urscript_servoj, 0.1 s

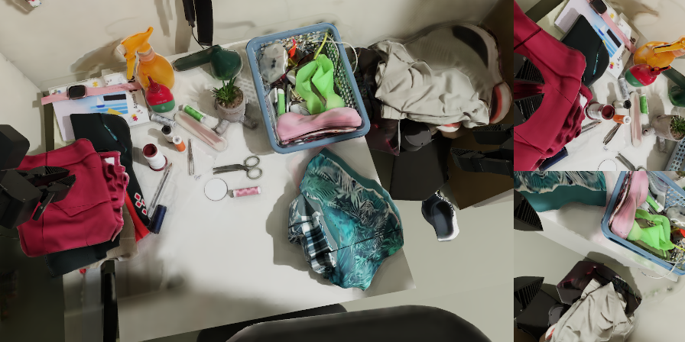R joints -92 -109 91 -136 -90 57 -1, 332 -376 203, 45 21 -87, 43 -90 0, 50. L joints 75 87 69 -128 61 49 -18, 410 332 170, 42 -32 -85, -74 -67 -11, 10. Camera 157 29 820, 30 -6 -95, -18 -98 0
servoj([-1.5984, -1.9088, 1.5848, -2.3803, -1.5756, 1.0009, -0.0205]) # right
rq_move(120) # right
servoj([1.3071, 1.5118, 1.2130, -2.2324, 1.0599, 0.8565, -0.3073]) # left
rq_move(228) # left

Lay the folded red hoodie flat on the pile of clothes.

rq_move(119) # right
servoj([1.3335, 1.4692, 1.1762, -2.1580, 1.0564, 0.6983, -0.3947]) # left
rq_move(255) # left
